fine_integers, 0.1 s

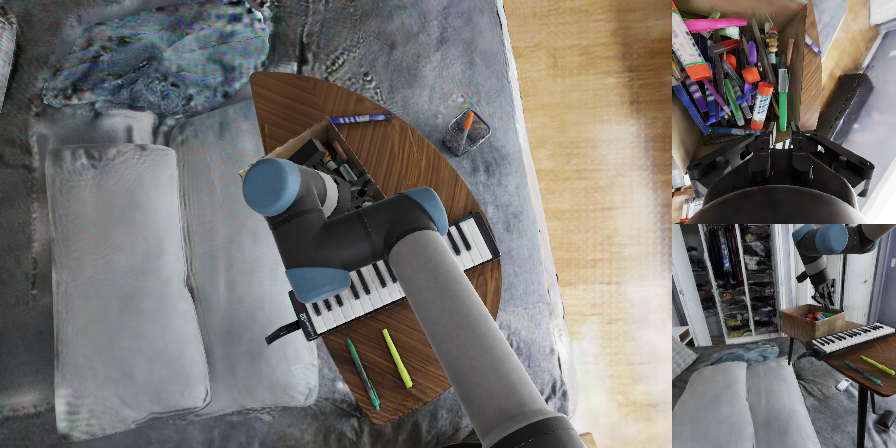R 618 84 143, 4 -46 -89, 30 -84 45, 23. Camera 362 194 1106, 23 -7 -97, -26 -97 0
61764,8389,14277,26287,4213,-405,2299

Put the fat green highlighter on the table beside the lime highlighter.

62038,8468,14253,26255,4217,-341,2323
